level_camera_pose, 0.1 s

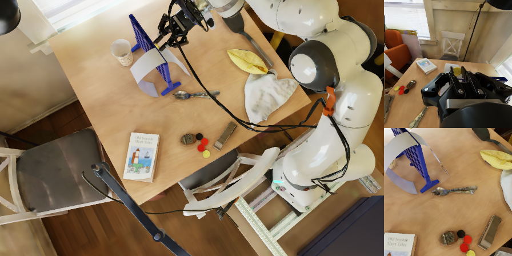R -121 937 530, -74 41 -53, -59 -4 81, 30. Camera 1236, -1 97 23, 100 1 0
R470734383426541447441496581030

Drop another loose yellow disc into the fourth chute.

R462731390422526444441498581000
